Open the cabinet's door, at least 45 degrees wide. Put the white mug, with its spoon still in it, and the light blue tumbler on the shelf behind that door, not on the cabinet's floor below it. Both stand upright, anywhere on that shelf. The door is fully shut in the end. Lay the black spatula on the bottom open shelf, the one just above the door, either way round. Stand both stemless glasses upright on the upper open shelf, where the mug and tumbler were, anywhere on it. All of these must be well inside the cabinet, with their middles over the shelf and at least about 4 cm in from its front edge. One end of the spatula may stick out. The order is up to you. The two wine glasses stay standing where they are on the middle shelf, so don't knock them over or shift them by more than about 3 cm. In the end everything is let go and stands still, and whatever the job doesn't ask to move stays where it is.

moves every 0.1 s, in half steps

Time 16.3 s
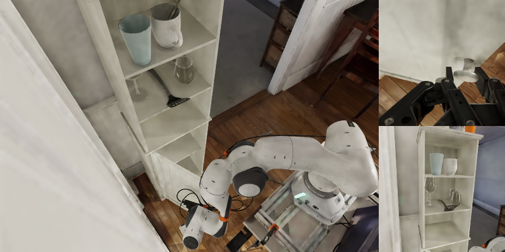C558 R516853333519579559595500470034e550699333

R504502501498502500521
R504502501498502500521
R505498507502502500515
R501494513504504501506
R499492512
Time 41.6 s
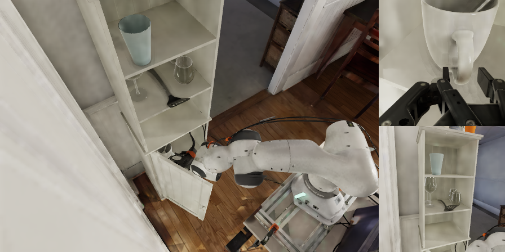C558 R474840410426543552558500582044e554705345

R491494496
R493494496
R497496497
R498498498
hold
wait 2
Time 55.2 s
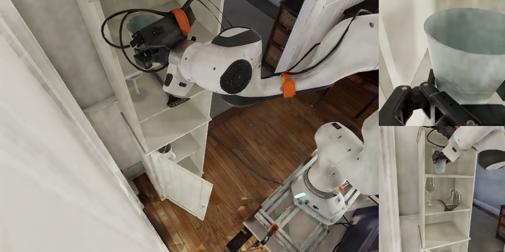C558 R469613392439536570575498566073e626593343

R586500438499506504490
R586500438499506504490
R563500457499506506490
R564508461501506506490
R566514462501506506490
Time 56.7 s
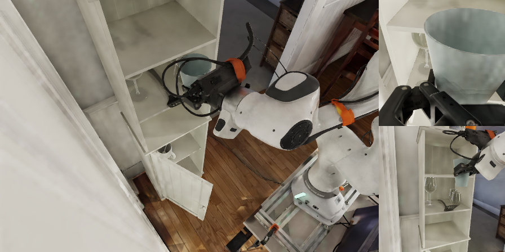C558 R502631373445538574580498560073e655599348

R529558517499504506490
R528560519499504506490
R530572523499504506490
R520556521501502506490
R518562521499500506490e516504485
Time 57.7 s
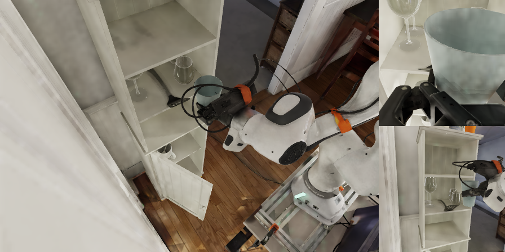C558 R513656377449539576582497557073e660600347

R520578521495498505490
R514562520495500505490
R512566519495498505490
R510570519494498507490
R512584521494498507490
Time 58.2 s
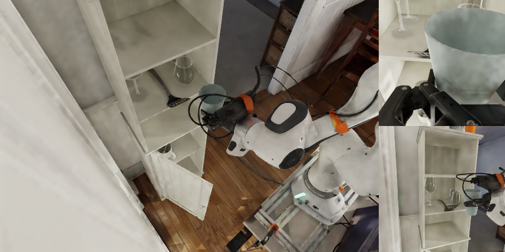C558 R518669379448539576582497557073e660600346

R508568518495500505490
R506574518493500503490e470484479
R502578519493498503490e458480476
R503590523495498503490
R499574520
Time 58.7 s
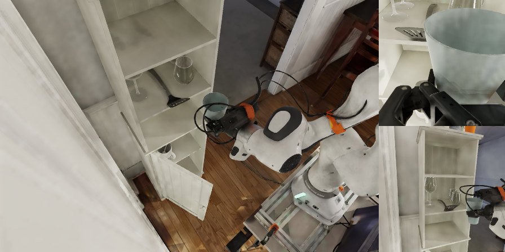C558 R521682381448539576582497557073e657599344

R498580518493500503490
R496586518493500503490
R497596522493498503490
R496580519493498503490
R496584519494498501490
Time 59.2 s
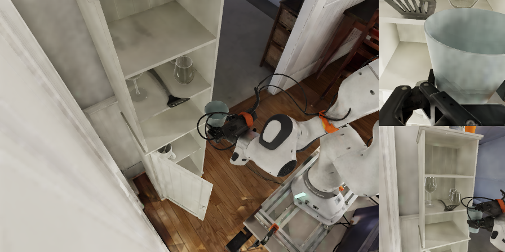C558 R523696383447539575581498558073e648596343

R496590519494498501490
R495600521494498501490
R494584519494500501490
R492590519494500501490
R488592518494498501490
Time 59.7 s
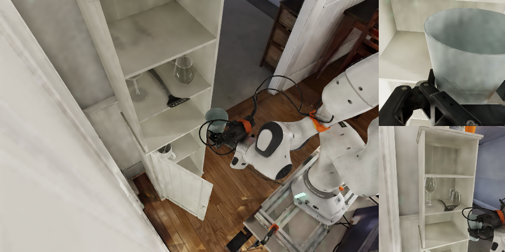C558 R525710384446540574580498559073e635593342

R485602519495498503490
R483580519
R479586520498498502490
R477590521
R478600524498498502490
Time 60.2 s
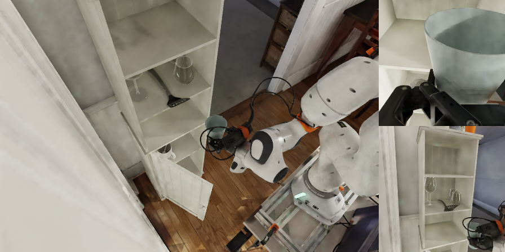C558 R525724385445541573579499561073e618594339

R481582522
R481590522500498502490
R479594522
R481606522500496502490
R481588518e377552482
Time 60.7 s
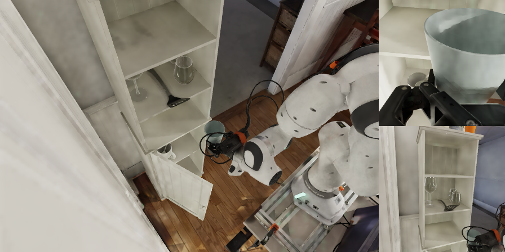C558 R525737387444541572578499562073e598598334

R479594518e376562486
R481600518498496502490
R484610523
R489592522
R489600520496498501490
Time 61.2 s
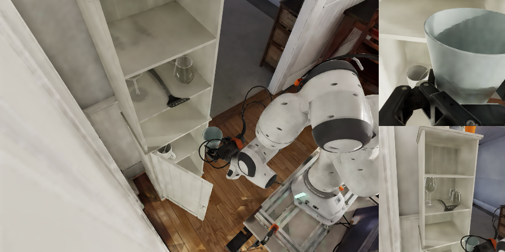C558 R524751388442540571577498564073e580608331

R489606520
R491616522495496503490
R493598521
R493604521
R493608521
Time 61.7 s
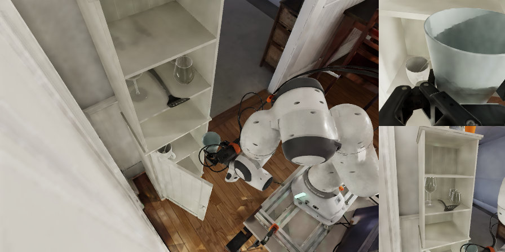C558 R523764389440540570575498566073e567620330

R491618522496498501490
R493598521
R492604527
R491608531
R488616534
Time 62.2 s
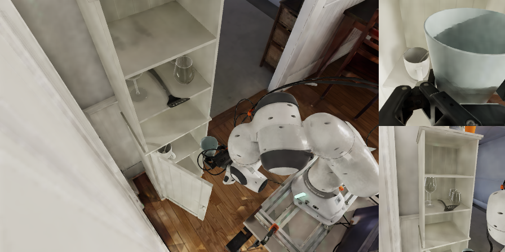C558 R522778391439540569574498567073e557634330

R491598531
R488602534495504503490
R485604540497504503490
R479612545497506503490
R487594540497506503490
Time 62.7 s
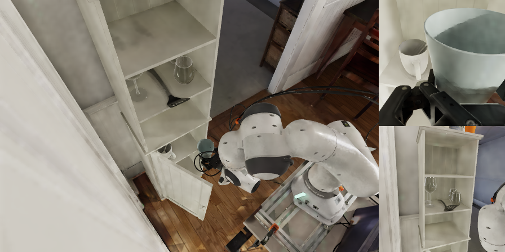C558 R518792395440539569575498566073e551648332

R485596546497508503490
R482596551497510503490
R477602556499512504490
R485586548497512503490
R484592552498514502490e491590547
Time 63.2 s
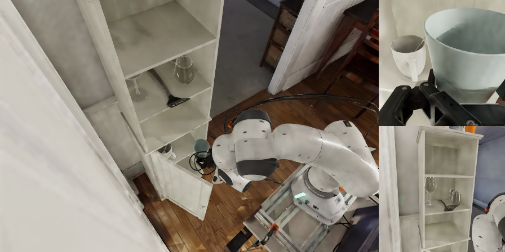C558 R513803401440537571577499564073e548661336

R483596558498514500490
R475600566500516500490
R485586556498514498490
R483590558498514498490
R482594560498514498490
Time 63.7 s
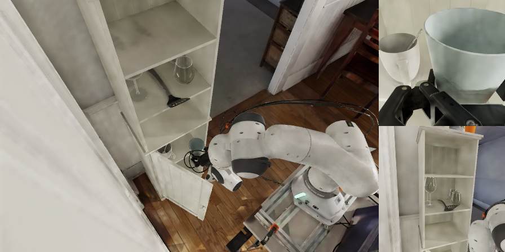C558 R507812410444534575580500560073e547672342

R475602564498516498490
R484588552497514497490
R482584561497512497490
R478578569497510497490
R472576578497510497490
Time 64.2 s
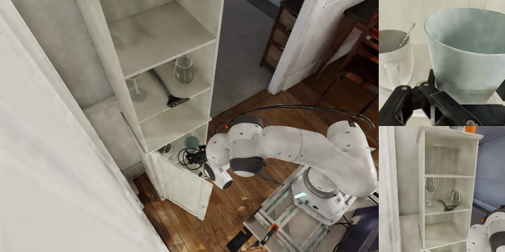C558 R500821418448533579583500555073e549683347

R480566567497508497490
R485562564497506497490
R489558557495504497490e526562549
R490556551495502497490e527558545
R491552547495500497490
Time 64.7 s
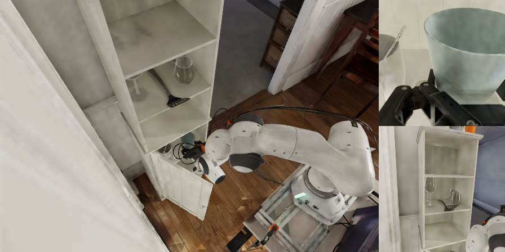C558 R495825428450532580585500553073e551690353

R496550536495500497490
R500552525495500497490
R503556515495498495490
R506558512493498494490
R508554510493498496490e523542532
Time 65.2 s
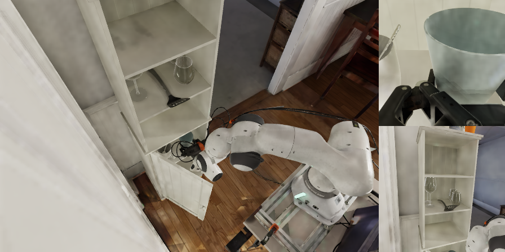C558 R492827432450532581585500553073e553694356

R510554510495500497490e525540533
R512554509495500497490
R514552511
R513548507
R513542505
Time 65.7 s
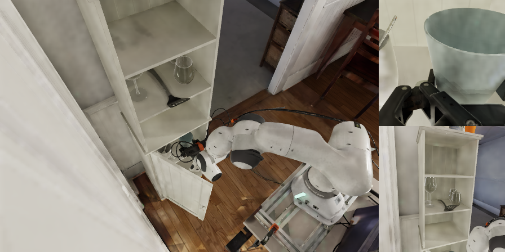C558 R492830433451533581585500552073e555697359

R514538503
R514534503
R514534503
R514532503
R514530503
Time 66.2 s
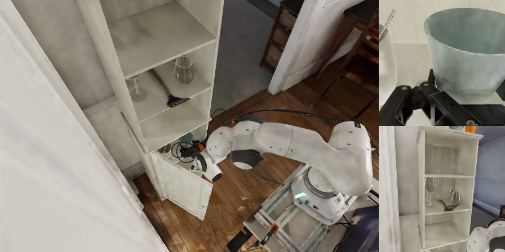C558 R493833433450533580585500553073e556699359

R512524503
R504514501
R498504500
R495500497
hold
